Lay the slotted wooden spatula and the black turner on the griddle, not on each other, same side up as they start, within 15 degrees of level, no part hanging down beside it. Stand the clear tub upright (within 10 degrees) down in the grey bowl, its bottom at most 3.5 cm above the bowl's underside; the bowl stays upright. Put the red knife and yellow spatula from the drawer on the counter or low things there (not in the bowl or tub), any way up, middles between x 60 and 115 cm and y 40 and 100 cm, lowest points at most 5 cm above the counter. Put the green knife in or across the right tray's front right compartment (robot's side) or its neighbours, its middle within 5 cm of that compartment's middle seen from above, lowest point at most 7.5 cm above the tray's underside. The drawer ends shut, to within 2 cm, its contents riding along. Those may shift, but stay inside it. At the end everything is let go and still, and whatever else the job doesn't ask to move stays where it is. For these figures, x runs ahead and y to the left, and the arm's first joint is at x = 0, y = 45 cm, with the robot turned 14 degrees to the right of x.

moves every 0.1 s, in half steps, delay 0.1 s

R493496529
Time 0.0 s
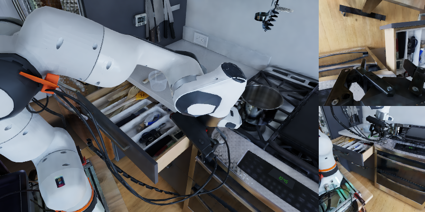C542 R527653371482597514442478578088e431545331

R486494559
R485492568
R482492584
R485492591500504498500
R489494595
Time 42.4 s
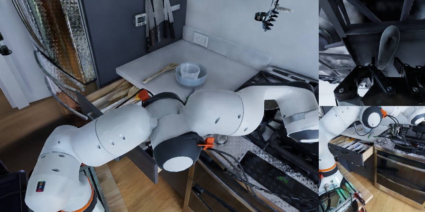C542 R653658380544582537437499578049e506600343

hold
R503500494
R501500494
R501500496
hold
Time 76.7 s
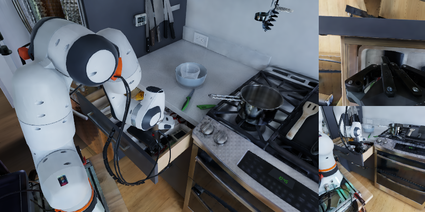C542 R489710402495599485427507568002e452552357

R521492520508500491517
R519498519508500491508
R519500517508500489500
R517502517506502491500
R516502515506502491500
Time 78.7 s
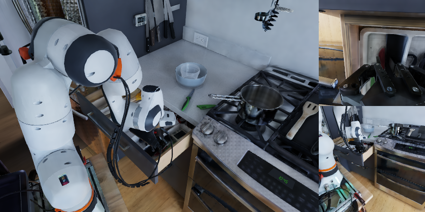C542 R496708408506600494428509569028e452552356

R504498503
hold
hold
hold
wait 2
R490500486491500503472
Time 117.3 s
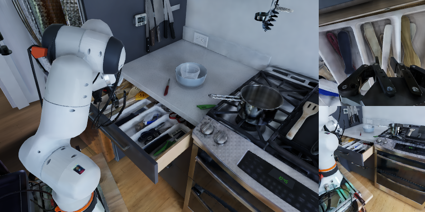C542 R435702482511599507448500586033e448566386

hold
R503502496
R503500496
hold
hold
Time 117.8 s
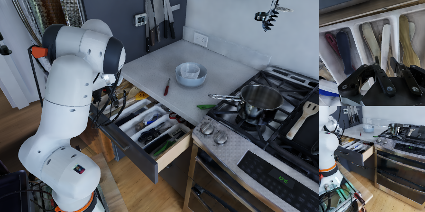C542 R435703482512599507449500586033e448567386

hold
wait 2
R494504501
R488506502500502500500
R483512503
R481516505
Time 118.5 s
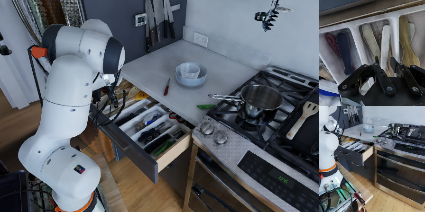C542 R434703482512599506450501586033e447567387

R487514504
R495516503500502500500
R499516504
R501516504
R500518502
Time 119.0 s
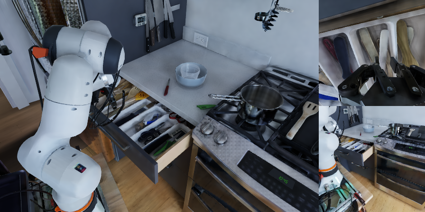C542 R432705482513599506450501587032e447568388

R498520498
R496518497
R494514501
R495508503
R495504505
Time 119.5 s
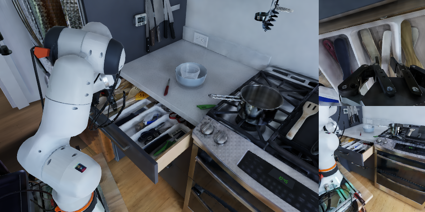C542 R432708481513599505451503587032e447569389

R497502506
R497502506
R497502506
R497502504
R496502501
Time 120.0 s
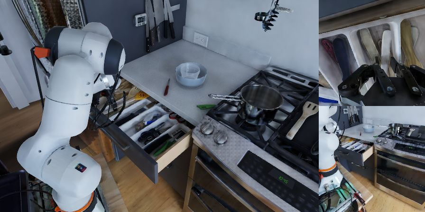C542 R432708482513599505451502587032e447569389

R494500501
R494500501
R494500501
R494500501
R494498501502500502467
R494498501502500502467
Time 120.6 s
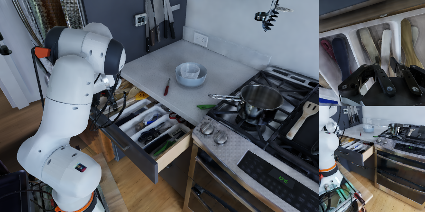C542 R433708482513599506451501587031e447570389

R494498499502500500470
R501500492498500500479
R504500490498502500481
R506500491498502500482
R506500491498502500482
R506500491
R506500491
R505500493
R505500493
R505500493
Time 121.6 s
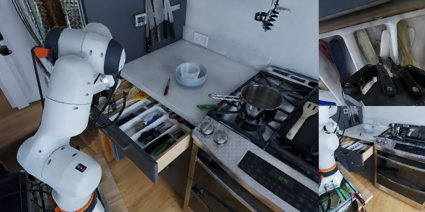C542 R431708483512599508451499587018e447570390

R505500493
R505500495
R503500496
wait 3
R498476498495500505490
R496452497492500513490
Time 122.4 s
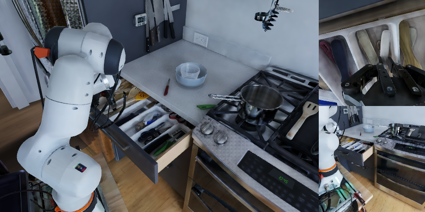C542 R432708482512599507451500587018e447569389

R492414497488500522490
R492382501485498530490
R482370499487498530490
R472370499487496528490
R447404489493496519490
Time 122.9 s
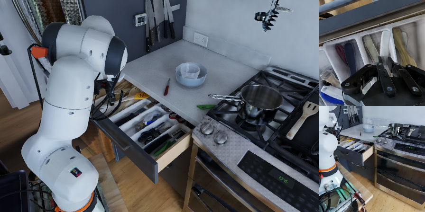C542 R430694478496600496455501589018e449564382

R426438480498494512490
R415462474501494506490
R413474463502494502490
R417474462
R421472465
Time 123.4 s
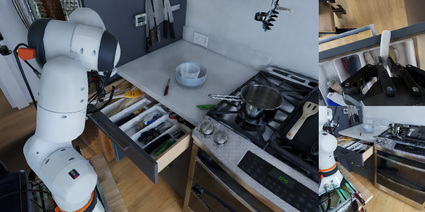C542 R416685472489599492453502588018e445559376

R441438478507500497490
R461406492509502497490
R496378510509502495490
R525362518509500493490
R554376531509496493490
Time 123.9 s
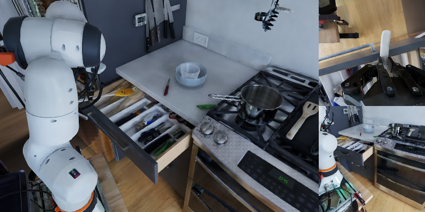C542 R407675467489599492454502589018e438554369

R568394542507494495490
R577432551507494497490
R581460560506494499490
R583478564504494501490
R584492570504494499490
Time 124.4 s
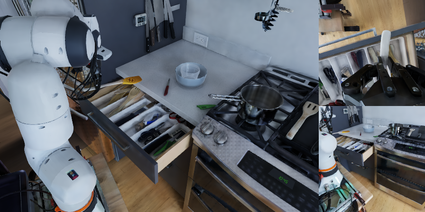C542 R420661471494600495455501589018e435551363

R582498578504492499490
R580502584504492499490
R581504586504492499490
R581504590504494499490
R581504590504494499490
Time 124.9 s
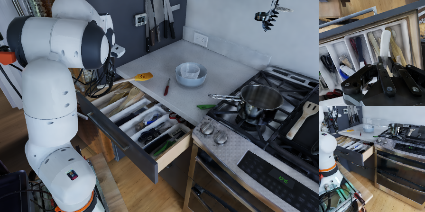C542 R434662479496600497455501589018e441554368

R581506590505492497490
R583506590505492497490
R581506590505492497490
R580506592503494496490
R582508592503494496490
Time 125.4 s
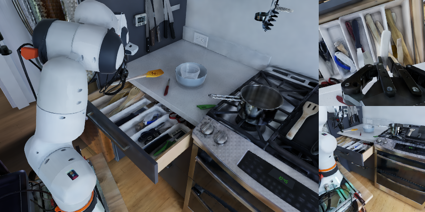C542 R450664490497600498454500589018e450560377

R580508592503492494490
R582510592505492495490
R584512593505492495490
R584512591505494495490
R586514591503494494490
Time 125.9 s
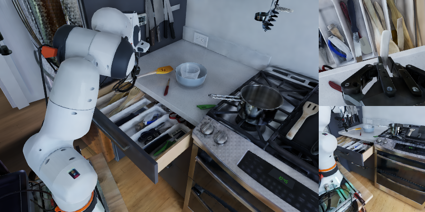C542 R463666499499600499454500589018e455567384

R585514589503494494490
R579514586503494494490
R565512575503494494490
R556514568503494494490
R547514558503494492490
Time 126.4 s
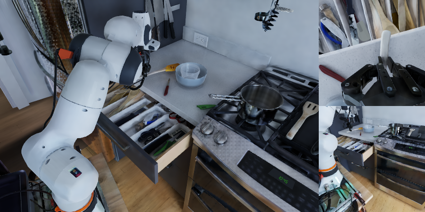C542 R477669510500600500453500588018e459578392

R542514553503494492490
R537512549503494492490
R532508542503494494490
R524510536503494494490
R521514530503494494490
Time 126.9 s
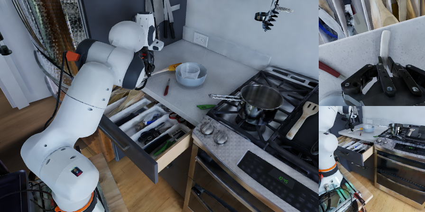C542 R482672514500600501453499588018e461584396

R518516527501494494490
R516518527501494492490
R516516527503496492490
R514512527503496492490
R516506527503496492490
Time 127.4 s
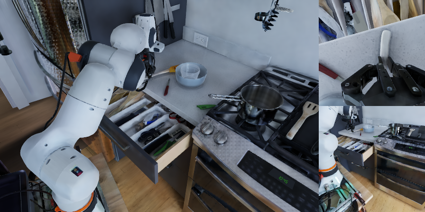C542 R483674514500600500453500588018e461586397

R516502527503496492521
R516500527505496493521
R516500527505496493521
R514500527505496493514
R512502526505496495506
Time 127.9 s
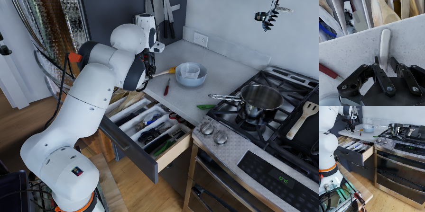C542 R483675515501600500452500588037e461587398

R509502522
R506502513
R505502507
hold
hold
